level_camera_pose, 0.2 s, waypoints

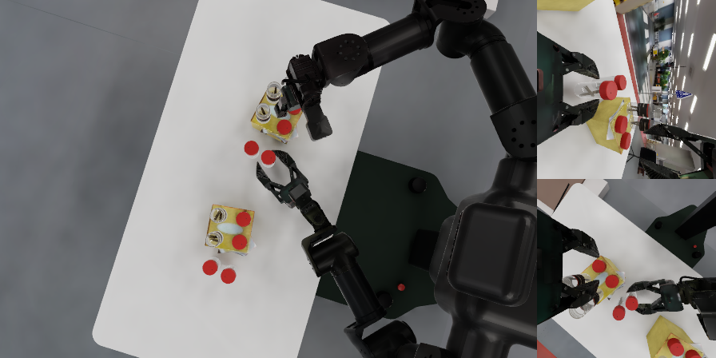R 75 1215 271, -2 100 -5, -93 -4 -36, 57. L -6 1324 151, -58 33 74, 79 0 62, 52. Camera 1372, 0 100 7, 100 0 0
R519804318498600495407496464057 L499831288442533574579500562052

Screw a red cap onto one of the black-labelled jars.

R519805323500600500407500464055 L499824288442533574579500561054
